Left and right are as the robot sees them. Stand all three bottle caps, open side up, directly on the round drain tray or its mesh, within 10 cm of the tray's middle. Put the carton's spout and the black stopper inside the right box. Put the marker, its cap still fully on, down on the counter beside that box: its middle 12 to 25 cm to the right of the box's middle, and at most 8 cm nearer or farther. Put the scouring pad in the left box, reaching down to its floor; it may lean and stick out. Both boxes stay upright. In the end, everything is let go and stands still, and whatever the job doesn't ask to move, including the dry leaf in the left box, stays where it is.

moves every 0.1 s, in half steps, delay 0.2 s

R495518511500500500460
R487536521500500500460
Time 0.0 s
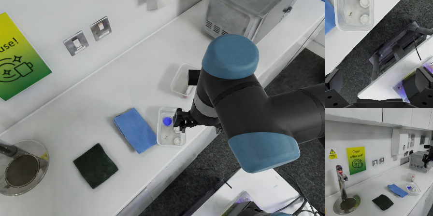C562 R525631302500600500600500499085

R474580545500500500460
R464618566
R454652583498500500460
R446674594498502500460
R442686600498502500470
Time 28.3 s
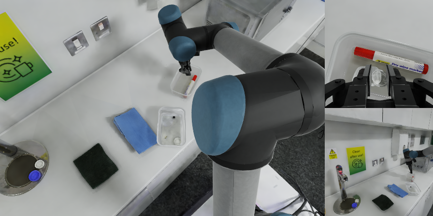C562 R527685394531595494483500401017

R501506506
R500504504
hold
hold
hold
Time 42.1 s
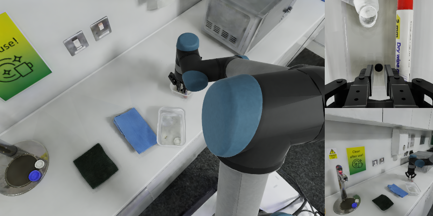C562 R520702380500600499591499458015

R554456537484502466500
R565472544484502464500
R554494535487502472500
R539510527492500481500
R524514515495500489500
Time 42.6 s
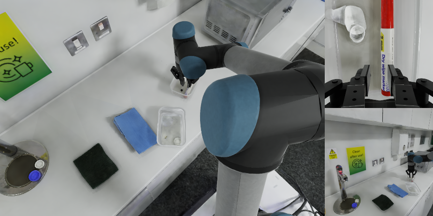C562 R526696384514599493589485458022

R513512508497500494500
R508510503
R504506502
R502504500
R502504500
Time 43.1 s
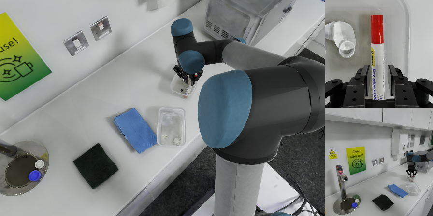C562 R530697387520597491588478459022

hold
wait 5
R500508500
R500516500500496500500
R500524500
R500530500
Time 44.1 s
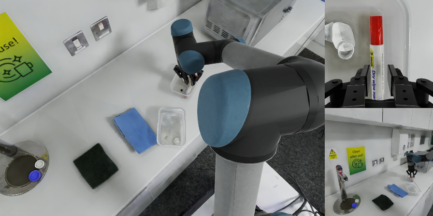C562 R530698387521597490588477459022

R498528500
R498526500
R498518500
R498512498
R498508498
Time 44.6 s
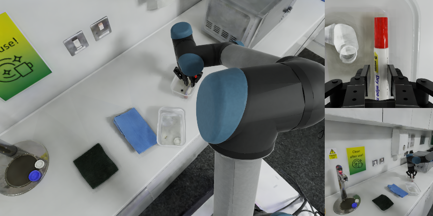C562 R530701387521597491589477460022

R498506496
R498504496
R498504496
R498502498
R498502498
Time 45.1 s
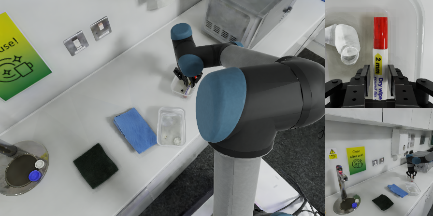C562 R530702388521597491589477460022

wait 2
R498500500500500500478
R500498500500502500478
R500498500502502500478
hold
R500498500500500500484
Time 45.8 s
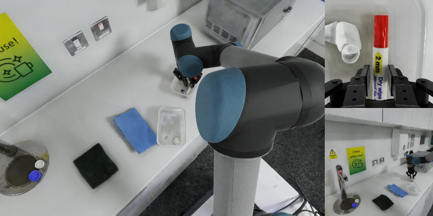C562 R530703387521597490589477460019

R500498500500500500484
R500478500500500500484
R500456500
R503414504
R507378511
R533376542503500506490
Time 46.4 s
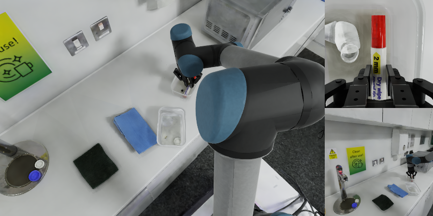C562 R530701387521597490589477460016

R560384570507500511490
R594416606510502517490
R619442633513502524490
R637468650515502528490
R646486659516502530490
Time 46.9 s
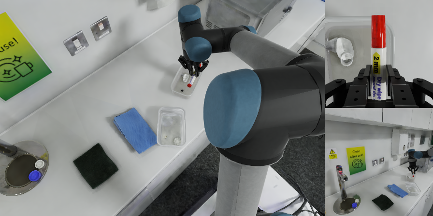C562 R536686394517598492589481459016

R632524643513502526490
R614556623511502522490
R580586586508502515490
R554606557505502511490
R530598532503502506490
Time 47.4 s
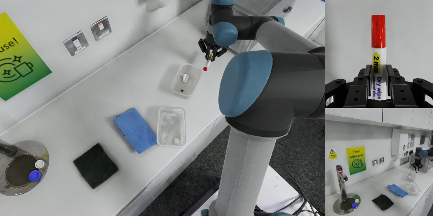C562 R555687415504600498590496458016

R518582518
R509560509
R505542505
R504526502
R504514500
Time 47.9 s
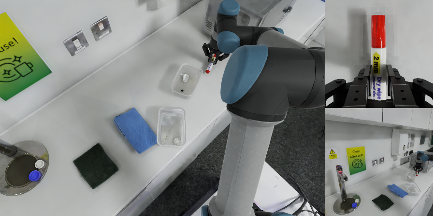C562 R559700420500600500590500457016

R504508500
R504504500
hold
hold
hold
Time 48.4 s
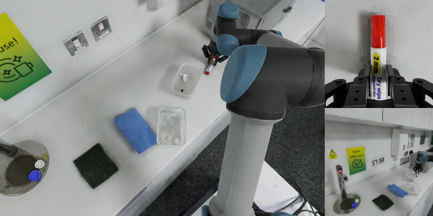C562 R560703420500600500590500457016

hold
R500498500500500500514
R500498500500500500514
R498498500500500500514
R498498500500500500514
R498498500500500500509
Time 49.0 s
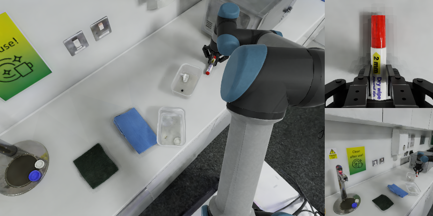C562 R560703420500600500590500457019

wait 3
R500474500
R500450502
R497408494
R492372487
R473372444502496498500
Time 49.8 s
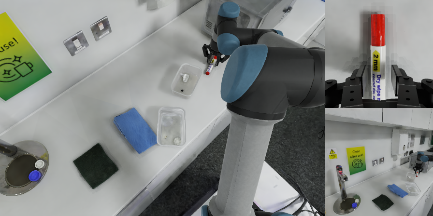C562 R560701420500600499590500457030

R453384406502492498500
R432416361500486496500
R416446329501480494500
R409470308499476494500
R404484295499472492500
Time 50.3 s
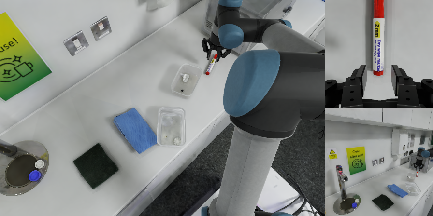C562 R555685410501600500591499459030

R403492289499470492500
R401496286499468492500
R401496286499468492500
R401498286499466492500
R401498286499466492500
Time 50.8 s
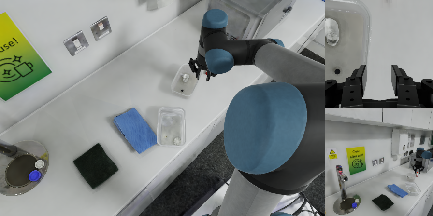C562 R540682380504600499596495472030

R401498286499466492500
R401500286499470492500
R401502286501472494500
R409514302500478496500
R416526314500484496500
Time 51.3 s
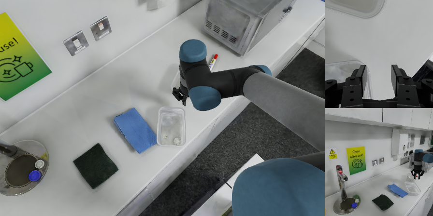C562 R525682348509600499599491489030

R435534355500490498500
R451538391
R470530432
R483520460
R492512479
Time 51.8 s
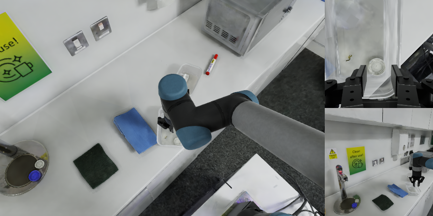C562 R513686323510599499599490497030

R495504491
R498502496
hold
hold
hold
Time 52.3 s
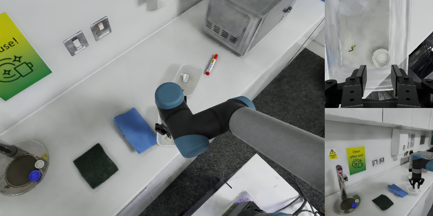C562 R512688319511599499599489498030

R500520500502500500485
R500538500502500500485
R500566500500500500485
R500588498
R500584498
R500574498
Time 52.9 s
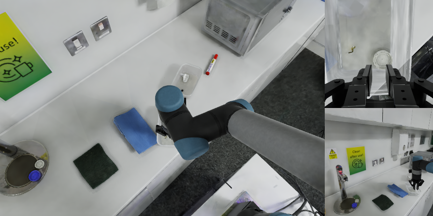C562 R512692319510599500599490497017

R500554498
R500540498
R500526498
R500516498
R500510500
